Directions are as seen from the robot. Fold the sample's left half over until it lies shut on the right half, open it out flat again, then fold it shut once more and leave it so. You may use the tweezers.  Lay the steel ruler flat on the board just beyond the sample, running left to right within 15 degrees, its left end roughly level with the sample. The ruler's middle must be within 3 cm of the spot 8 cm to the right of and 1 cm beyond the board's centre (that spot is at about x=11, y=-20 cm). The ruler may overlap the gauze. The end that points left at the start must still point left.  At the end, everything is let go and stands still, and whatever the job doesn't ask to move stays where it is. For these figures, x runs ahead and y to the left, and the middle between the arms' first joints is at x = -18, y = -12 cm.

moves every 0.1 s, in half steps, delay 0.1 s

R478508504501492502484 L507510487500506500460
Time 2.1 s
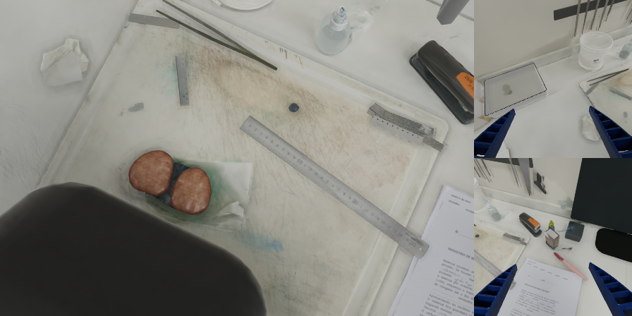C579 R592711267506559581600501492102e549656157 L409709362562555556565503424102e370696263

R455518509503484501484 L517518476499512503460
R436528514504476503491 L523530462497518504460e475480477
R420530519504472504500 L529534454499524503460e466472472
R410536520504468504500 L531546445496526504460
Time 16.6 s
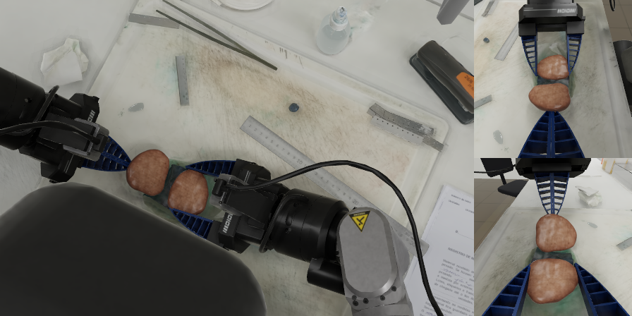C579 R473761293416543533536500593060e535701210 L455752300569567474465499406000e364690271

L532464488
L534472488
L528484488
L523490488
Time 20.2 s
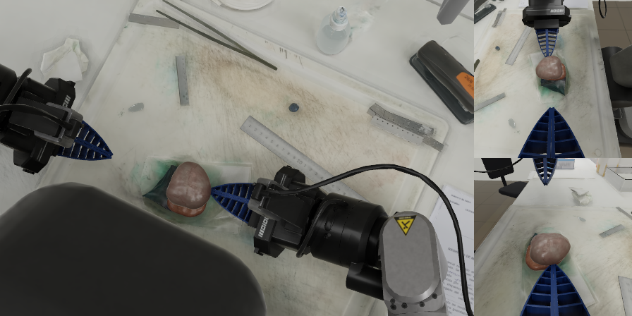C579 R484757291415541533537500593000e540699208 L450741301569567473464500407000e358683272

R505504497
R504502498
hold
hold
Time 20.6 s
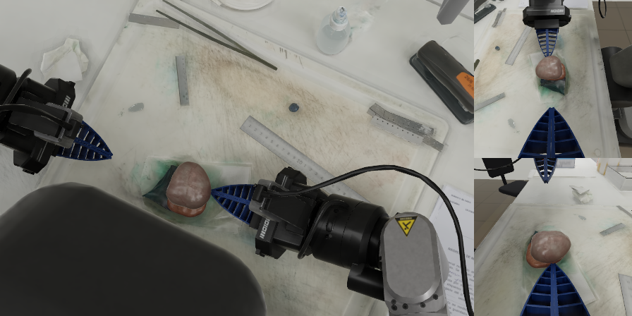C579 R485758291416542533536500593000e541699207 L450741301569567473464499407000e358683272

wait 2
R514490497495504494538 L485492510
R529480495490506485538 L471484519
R547470499488508477528 L453476532
R559466502487512473508 L445470538
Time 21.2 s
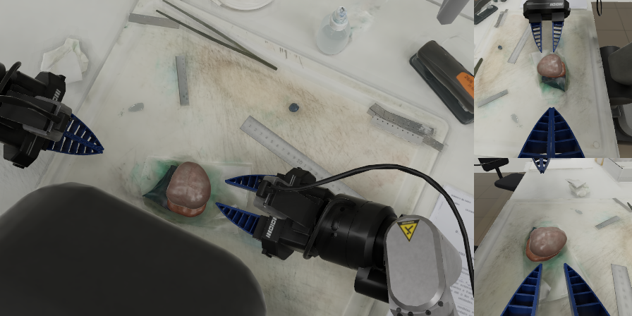C579 R490755290420550533540503592034e545696205 L446738303569567473464499407000e356680273

R572470511487512469500 L441468543e473452518
R580474518485514465500 L442468540e474446520
R585484523484514463500 L450474534
R583494523484512463500 L460480527
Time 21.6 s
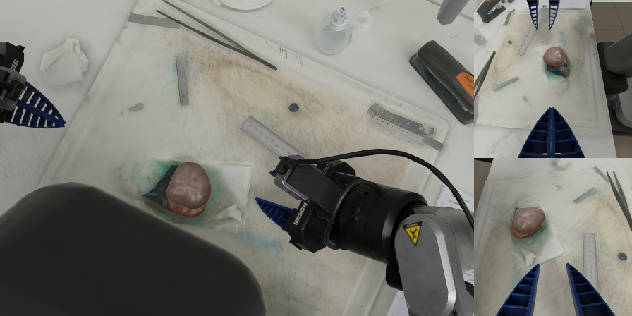C579 R506751292439572533551504586038e554690205 L435731311569567473464500407000e352672276

R576508518484512468500 L478488515
R568516515486512471500 L492496506e490472512
R553524507488510475500 Le490470512
R539522503490506480500e519480524 L496504496
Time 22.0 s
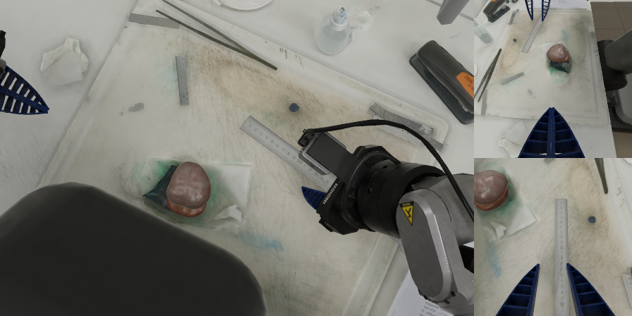C579 R521754295461587529560501580038e559686211 L431729314569567474464500407000e350668277

R517512498494502492500e516482514 L498504496
R509504500
hold
hold
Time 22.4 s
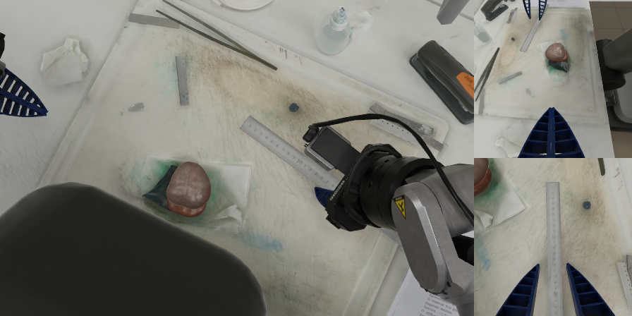C579 R525756295466591526562500579038e561684214 L431729313569567473464500407000e350666278

hold
R504506500492500488500
R512510496484500477500
R505514497476498470500
R505520497471498463500e491480603
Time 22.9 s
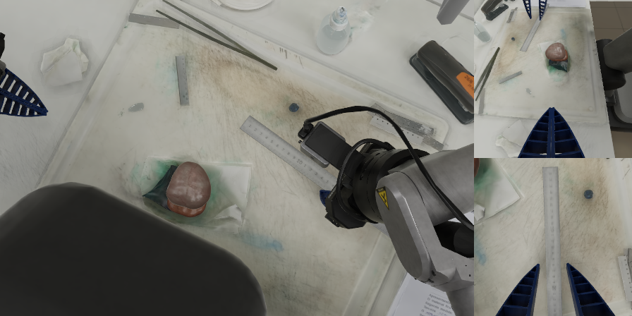C579 R528758293478596518563500578038e560683220 L431730314569567473464500407000e350666278

R497516504475496468500e488474602
R504514504479494470500
R500516504489498483500
R498516505497498495500e502480526
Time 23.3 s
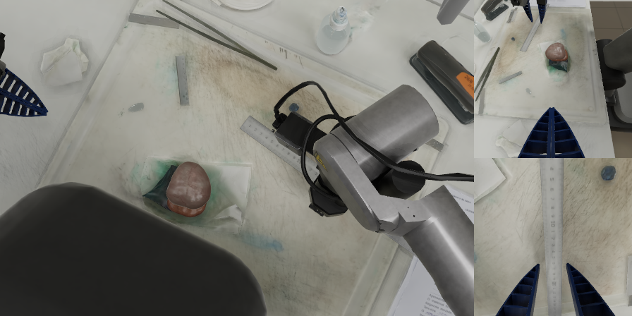C579 R528762293499600501562500579038e558680237 L431730314569567473464500407000e350666278

R500514500e512474516
R507508501
R503506501
R502506499
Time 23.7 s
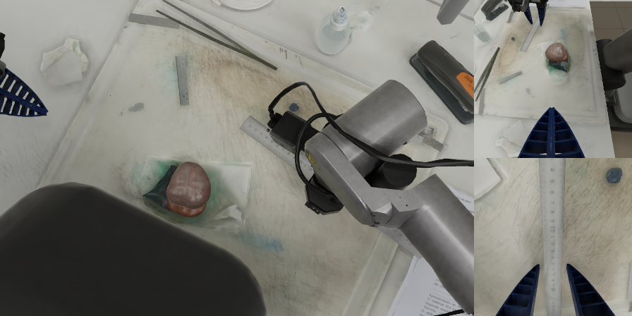C579 R528764294500600500561500579038e558677240 L431730314569567473464500407000e350666278

R501506497500500500474e510480511
R501506497500500500474e510480511
R500500500500500500486
R500500500500500500500
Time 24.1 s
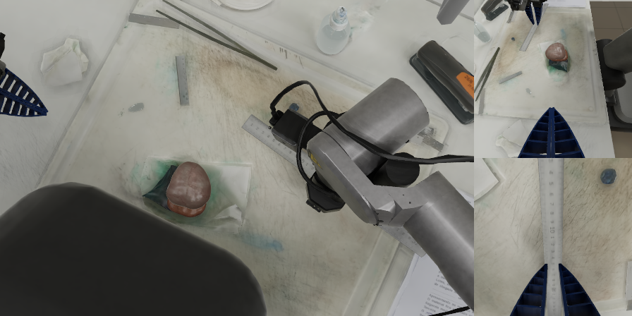C579 R528763294500600501561500579015e559675241 L431730314569567473464500407000e350666278

hold
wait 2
Re495512494
R498504496500500500517
R496506491498500501517e507482510
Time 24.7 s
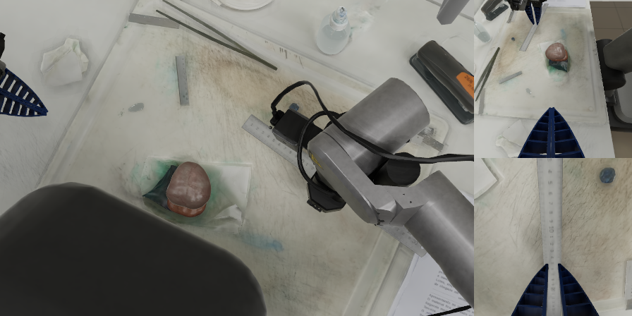C579 R529763294500600501562499579017e560674242 L431730314569567473464500407000e350666278

R495506489498500501492e508480512
R505504493498498496484
R504502496499498498488
R503502496499498498488
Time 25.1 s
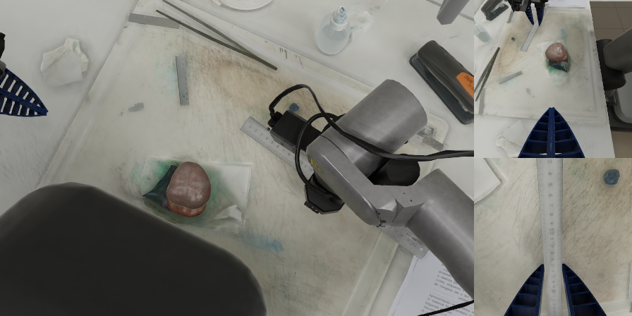C579 R527764294499600501562500579025e560672243 L431730314569567473464500407000e350666278

R503502496499498498488
R503498496
R503492496
R502482499
R501474502e515462517
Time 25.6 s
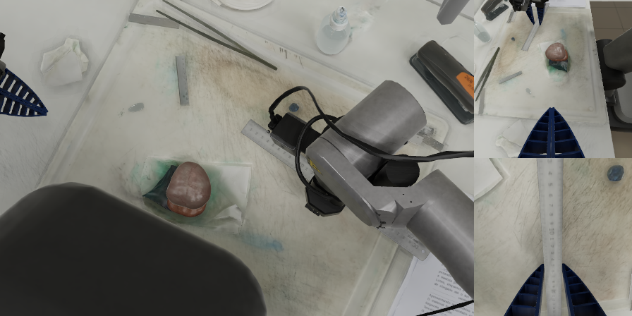C579 R528763293500600500561500579025e561672243 L431730314569567473464500407000e350666278

R501482506e512464516
R506492508
R500496504
R500496504
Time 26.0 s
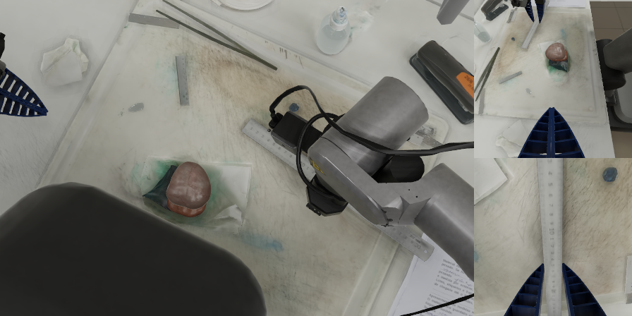C579 R528761293500600500561500579025e562667244 L431730314569567473464500407000e350666278

R500496504
R499498503
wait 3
R493486499500496500490
R484474499500492500490
R462476501500488500490
R447482497500486500490e489474537
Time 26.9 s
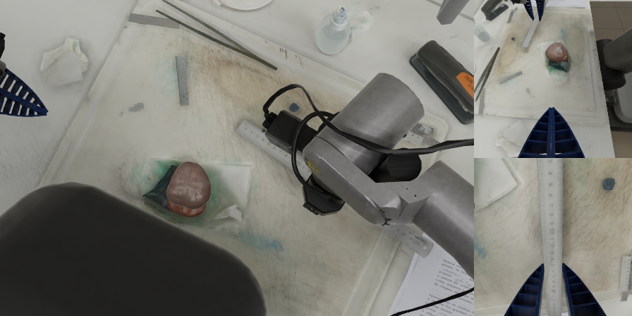C579 R526757293500600500558500581025e562666246 L431730314569567473464500407000e350666278

R435498494501482502490e481476543
R442510495500480500490
R457522495500484500490
R471528496500488500490
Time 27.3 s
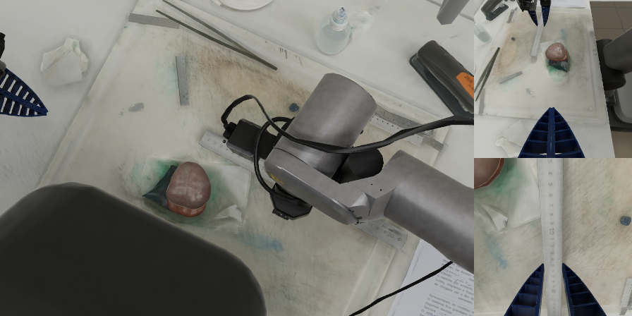C579 R514757292499600501548500588025e559664252 L431730314569567473464500407000e350666278

R489528496e487494520
R494524496e491486518
R505514502
R500510500
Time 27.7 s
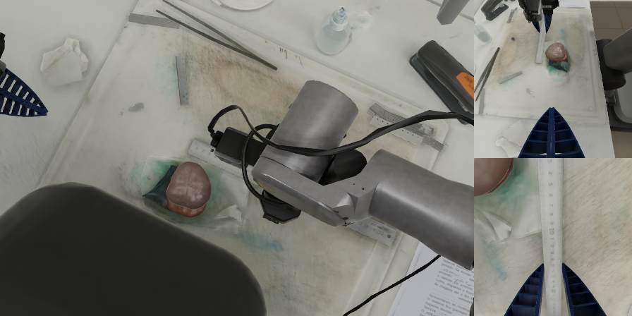C579 R512762292499600500545500589025e557664255 L431730314569567473464500407000e350666278

R499506498
hold
hold
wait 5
R500500500500500500515
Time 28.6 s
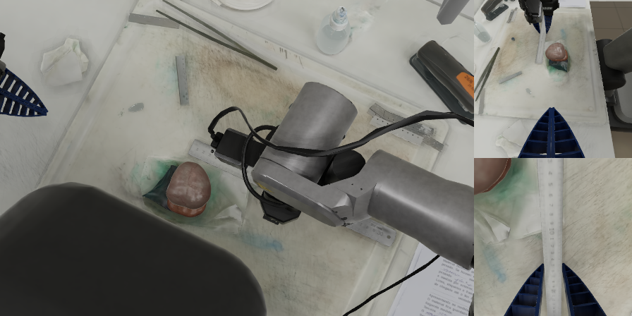C579 R512763292499600500545500589025e556664255 L431730314569567473464500407000e350666278

R500498500500500500514
R500492500500500500510
R500484500
R503464501e508464512
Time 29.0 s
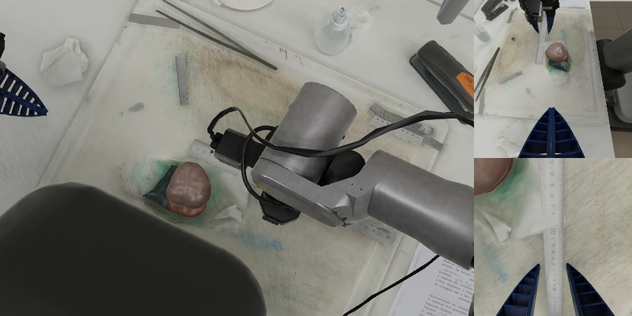C579 R511762291499600500545500589038e557663255 L431730314569567473464500407000e350666278

R505448502e512450512
R520432499
R529424490
R533434490
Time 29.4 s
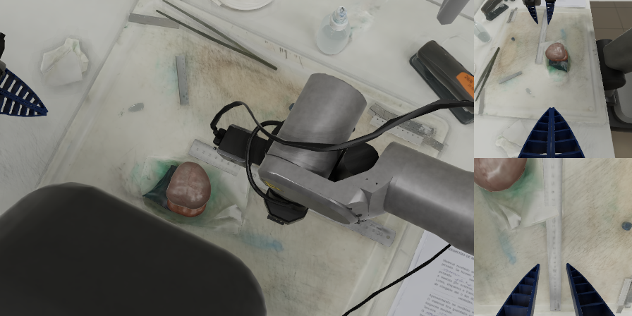C579 R513751290499600500545501589038e560655255 L431730314569567473464500407000e350666278

R532448488
R519472493e514464493
R507488501e502476504
R503496501
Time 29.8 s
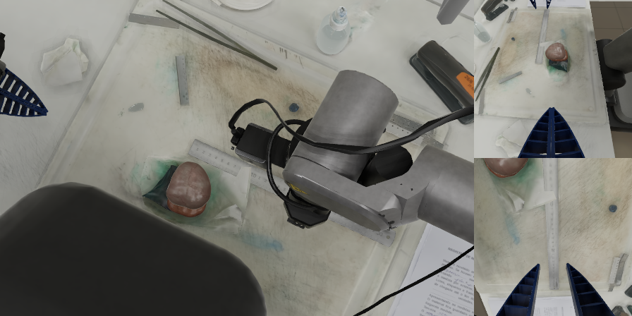C579 R518743288499600500545500589038e565647252 L431730314569567473464500407000e350666278

hold
hold
hold
hold
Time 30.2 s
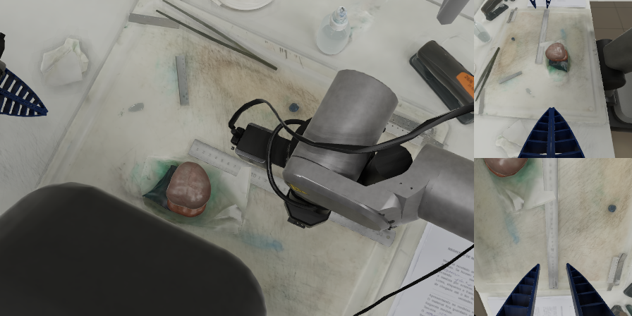C579 R518743288499600500545500589038e565647253 L431730314569567473464500407000e350666278

hold
hold
hold
hold
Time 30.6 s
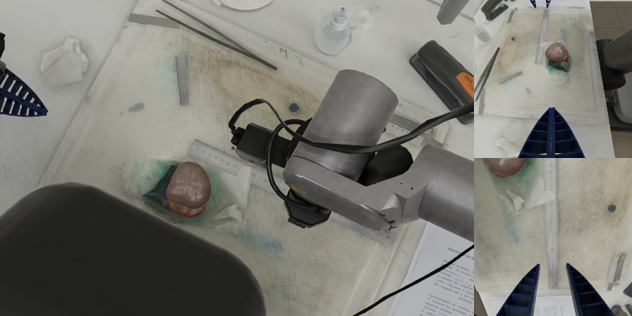C579 R518743288499600500545500589038e565646253 L431730314569567473464500407000e350666278

hold
hold
hold
hold
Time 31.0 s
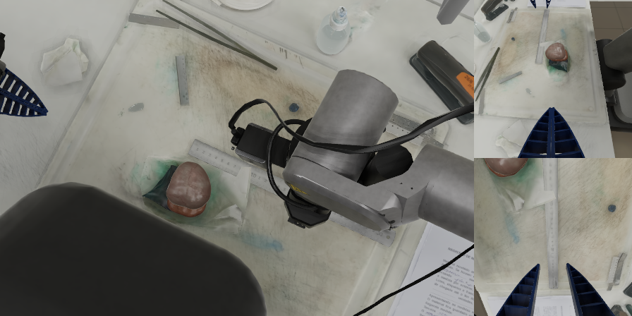C579 R518743288499600500545500589038e565646253 L431730314569567473464500407000e350666278

done
